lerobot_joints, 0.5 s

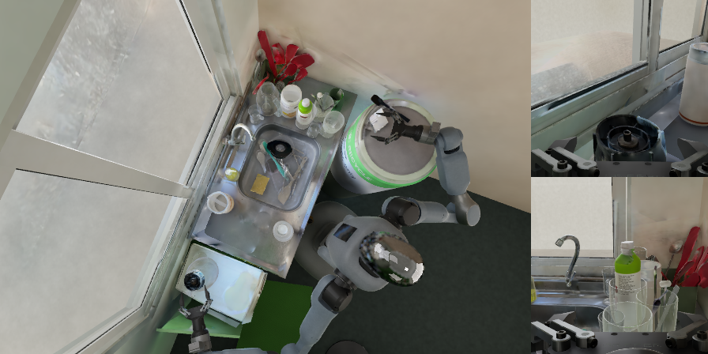R joints -121 54 120 120 66 -33 -55, 300 -444 267, 89 40 -24, 40 -91 -1, 103. L joints 96 -22 -90 -71 -45 20 76, 431 606 180, 79 -49 -36, -53 -85 0, 102. Camera 391 141 1454, 10 -9 -99, -76 -66 -1
{"right_j1.pos": -121.1, "right_j2.pos": 54.0, "right_j3.pos": 119.6, "right_j4.pos": 120.4, "right_j5.pos": 66.2, "right_j6.pos": -33.3, "right_j7.pos": -55.4, "right_grip.pos": 100, "left_j1.pos": 95.5, "left_j2.pos": -22.2, "left_j3.pos": -90.2, "left_j4.pos": -71.1, "left_j5.pos": -45.0, "left_j6.pos": 19.6, "left_j7.pos": 76.1, "left_grip.pos": 99}

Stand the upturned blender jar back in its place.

{"right_j1.pos": -121.1, "right_j2.pos": 54.0, "right_j3.pos": 119.6, "right_j4.pos": 120.4, "right_j5.pos": 66.2, "right_j6.pos": -33.3, "right_j7.pos": -55.4, "right_grip.pos": 100, "left_j1.pos": 96.2, "left_j2.pos": -19.8, "left_j3.pos": -83.9, "left_j4.pos": -73.3, "left_j5.pos": -49.8, "left_j6.pos": 18.1, "left_j7.pos": 69.1, "left_grip.pos": 61}
